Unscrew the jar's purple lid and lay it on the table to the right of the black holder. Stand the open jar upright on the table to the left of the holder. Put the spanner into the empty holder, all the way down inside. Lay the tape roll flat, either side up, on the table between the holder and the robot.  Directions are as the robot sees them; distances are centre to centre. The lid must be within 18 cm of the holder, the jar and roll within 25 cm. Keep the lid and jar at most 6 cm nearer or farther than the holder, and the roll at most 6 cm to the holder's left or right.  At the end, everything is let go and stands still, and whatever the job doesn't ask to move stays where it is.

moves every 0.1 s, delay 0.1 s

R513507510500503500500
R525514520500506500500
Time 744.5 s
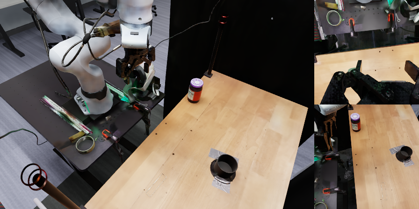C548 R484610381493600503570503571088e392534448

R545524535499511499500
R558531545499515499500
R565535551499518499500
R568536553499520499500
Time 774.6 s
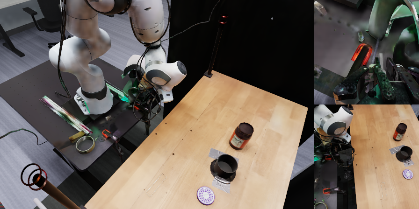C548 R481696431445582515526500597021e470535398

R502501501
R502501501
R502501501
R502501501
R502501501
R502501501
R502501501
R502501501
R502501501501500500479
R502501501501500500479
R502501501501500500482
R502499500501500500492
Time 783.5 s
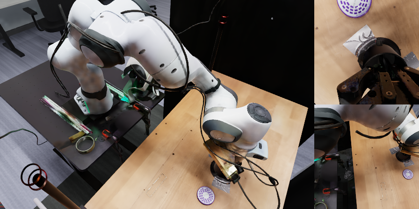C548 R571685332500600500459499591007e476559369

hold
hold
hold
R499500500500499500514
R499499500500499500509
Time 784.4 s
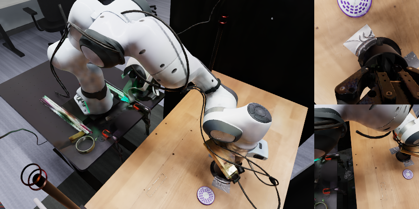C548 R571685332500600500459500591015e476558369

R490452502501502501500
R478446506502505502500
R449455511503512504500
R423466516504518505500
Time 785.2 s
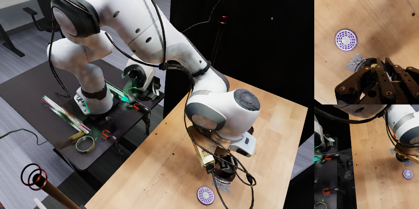C548 R545669332494600504486496599015e462540378

R395491524502533506500
R397492524502534506500
R398493524502535506500
R400494523502535506500
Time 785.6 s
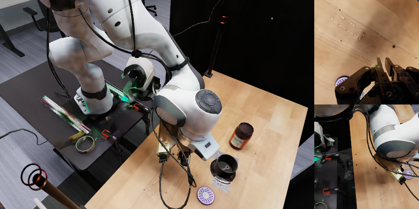C548 R517669336488599510519493598015e452530387

R401495523502536506507
R403496523501536506507
R404498523501535506507
R406499524501535506500
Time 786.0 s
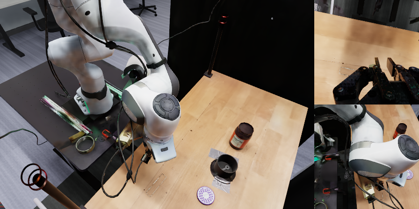C548 R488669339485597517552493585023e443525396

R407501524501534505500
R409502524501533505500
R410503524501532504505
R412504524501531504505
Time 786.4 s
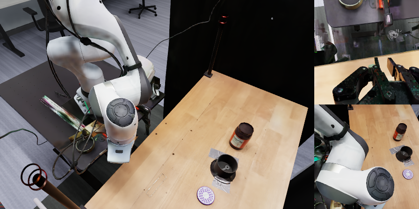C548 R464671342485596523574496567025e437522402

R415506524501528504500
R417508523500524504500
R421510523500516503500
R424512523499510502500
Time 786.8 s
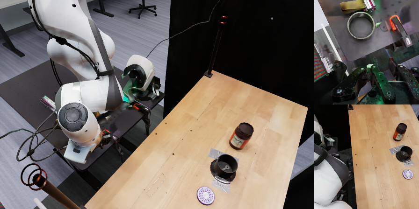C548 R435674347488595529591499542030e431521405

R433515523499504501500
R440517523
R456517521
R469519519
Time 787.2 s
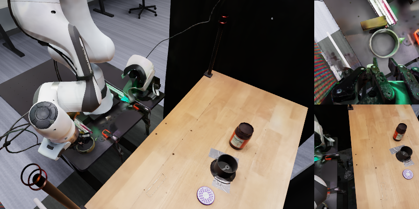C548 R417677351488595528593501538030e428521404

R484515514
R492510511
R496506508
R497504506
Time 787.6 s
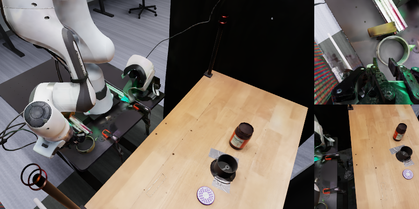C548 R412681354488595528593501538030e426521402

R497503506
R497503506
R497503506
R498502504
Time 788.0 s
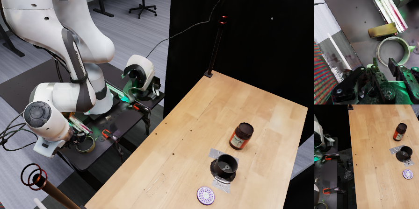C548 R411681355488595528592500539030e426521402

R500501502
hold
hold
hold
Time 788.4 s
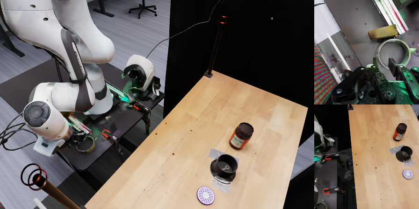C548 R411682356488595528592500539030e426522402

hold
hold
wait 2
R498510503
R495520507
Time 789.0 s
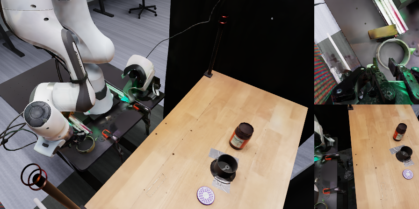C548 R411682356488595528592500539030e426522400

R494529510
R494535512
R494532510
R495527508502502501500
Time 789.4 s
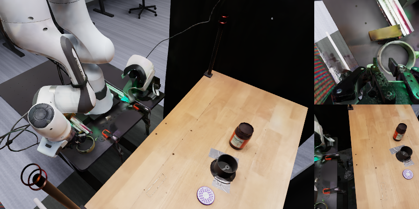C548 R410690358489596527591499541030e425524393

R496517504501503501500
R496509500
R495504497500502502471
R495501496500502502471
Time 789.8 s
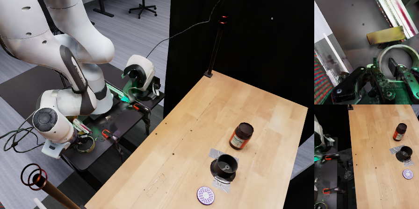C548 R410694360489595529592498540028e424526387

R496500496500502502474
R497500498500501501484
R497483495500501501493
R498465493
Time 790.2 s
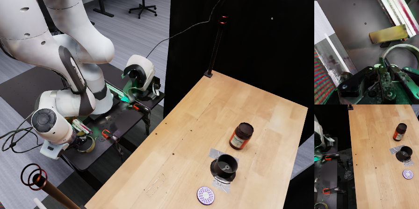C548 R409694359489595528592500539004e424526388

R497449486
R497437480
R501448485
R505464493500498498496
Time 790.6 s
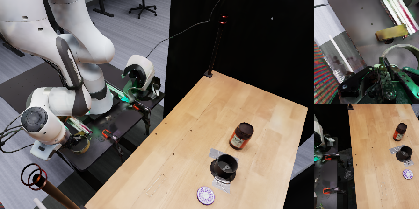C548 R406682353486595528593502537004e424523397

R508481503501498497496
R510491507502498497496
R510495508502498497496
R510495508502498497496
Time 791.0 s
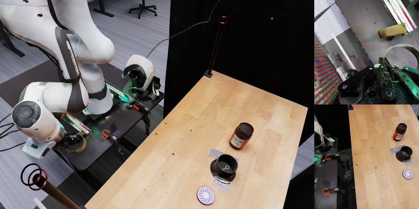C548 R406678352486595528593503538004e425521403

R508495506501499497496
R505495504
R503496502
R501497501
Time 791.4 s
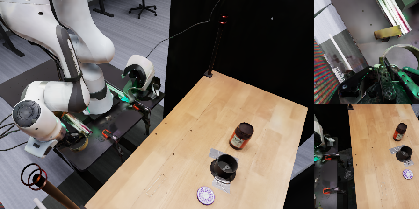C548 R407677353488595529592500538004e425521405

hold
hold
hold
hold
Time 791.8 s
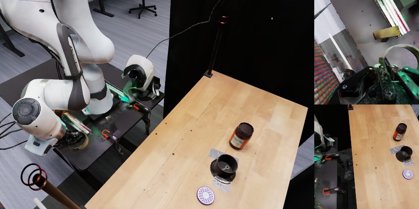C548 R408676354488595528592500539004e426521407

R499502499
R499502499
R499502499
R499502499
R499502499
R515498497
R530494495501499500496
R550492495
R562491495500498501496
R569491496
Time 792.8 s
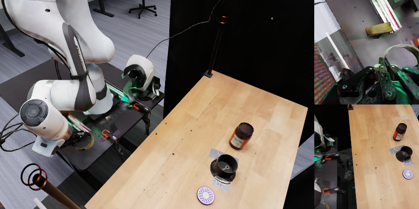C548 R417676353489595529592498540004e427521407

R570492498
R571493499499500502496
R571494498499500502496
R574496498500499502496
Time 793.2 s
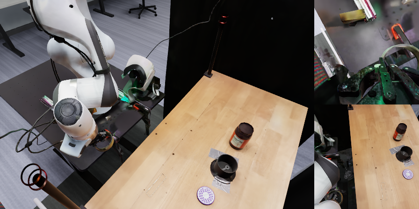C548 R439675353488595528590498543004e431521408

R577498498
R581502498501500502496
R585506498501500502496
R587509499502500501496
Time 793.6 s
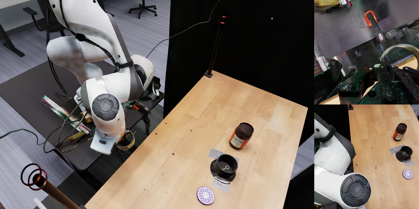C548 R462673353487596526589499546004e436521406

R589511499502500501496
R589513498502500502496
R590514498
R590517497502500502496
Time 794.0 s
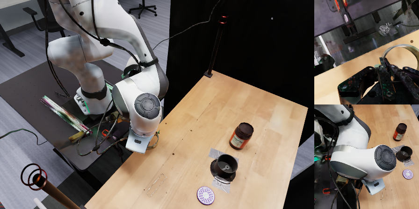C548 R492675354487596525588499548004e445525397

R589519496502500502496
R581523495502500503496
R574526494501500503496
R557528492500500504496
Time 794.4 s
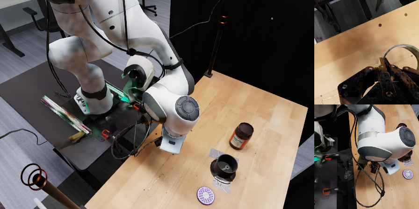C548 R515678356488596527587497550004e454531388

R543529492500501504496
R524527491500501504496
R511525491499501504496
R503520490498501504496
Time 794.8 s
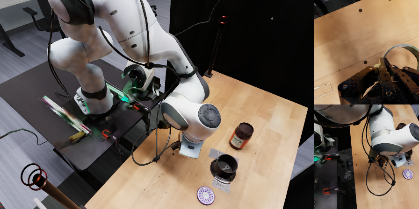C548 R528685356487595529587496550004e462539380

R500515491498501503496
R500510491497501503496
R500507491497501503496
R499506491496501503496
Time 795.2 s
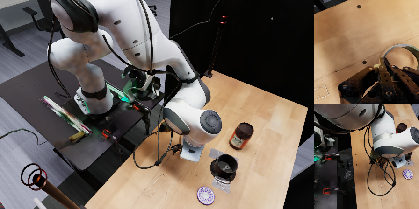C548 R528688356487594530587496550004e464541378

R499505492496501503496
R498505492496501503496
R498505492497501502496
R499505494497501502496
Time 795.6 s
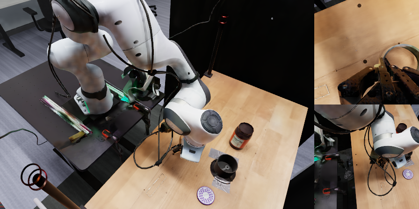C548 R528688355486595528587498549004e465541378

R500504495
R501503497
R501501499
hold
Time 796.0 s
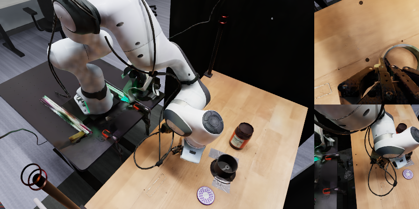C548 R528689354484595527587501549004e465542377

hold
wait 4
R499499501500499500524
R499499501500499500524
R499499501500499500522
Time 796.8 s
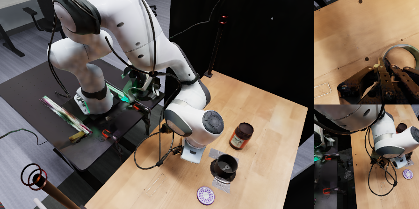C548 R528689354485595527587500549015e465542377

R499499501501500500513
R500482501500500499500
R500465501
R508441497495500496518
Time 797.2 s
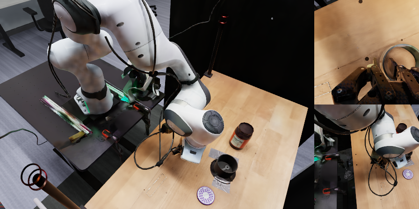C548 R529688353485595526587500549029e465541378

R514421496491500495518
R523411494488500493540
R527410494486501492534
R530417493486501493539
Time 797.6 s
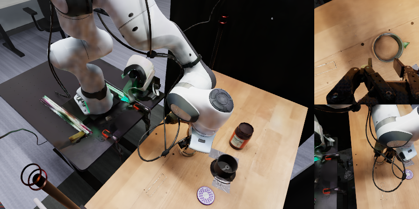C548 R538666347493599513587499550059e459533388

R531426492487501494529
R526441492491501496520
R521454492494501498511
R511473494
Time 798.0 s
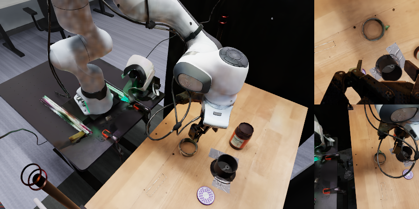C548 R548646345502600501587498550088e454528397

R503487497
R499495500
R497498501501501503500
R497498502501501503500
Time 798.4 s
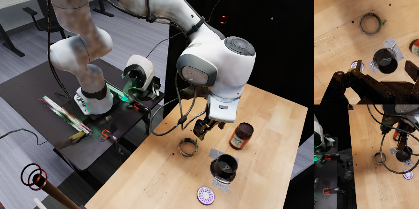C548 R550643344502600499587498550088e454527398

R497498502501500503500
R499498501
hold
hold
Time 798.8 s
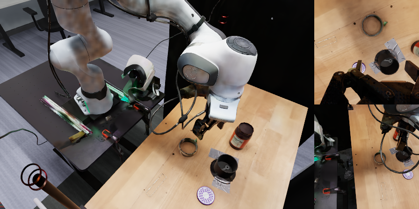C548 R549642344500600500587500549088e454527398

hold
R501502500
R501502500
hold
hold
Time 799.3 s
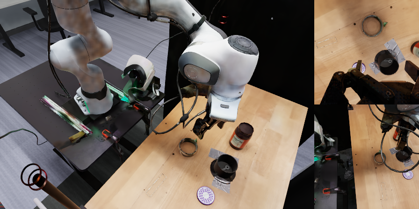C548 R549642344500600500587500550088e454527397

hold
hold
hold
hold
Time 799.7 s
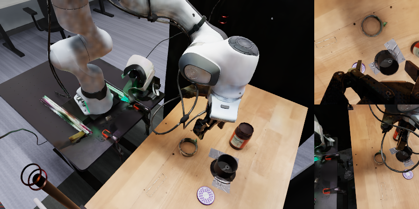C548 R549642344500600500587500550088e454527397

hold
hold
hold
hold
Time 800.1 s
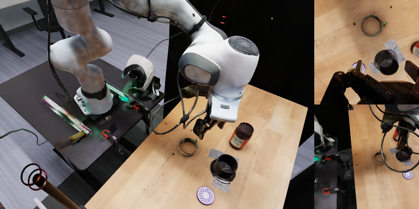C548 R549642344500600500587500550088e454527397

hold
hold
hold
hold
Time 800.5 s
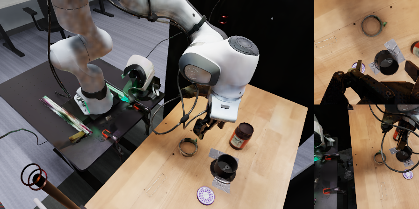C548 R549642344500600500587500550088e454527397

hold
hold
hold
hold
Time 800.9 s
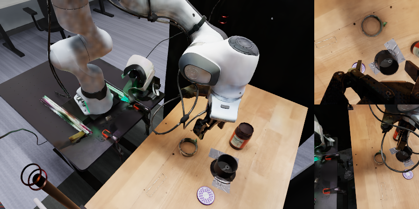C548 R549642344500600500587500550088e454527397

done
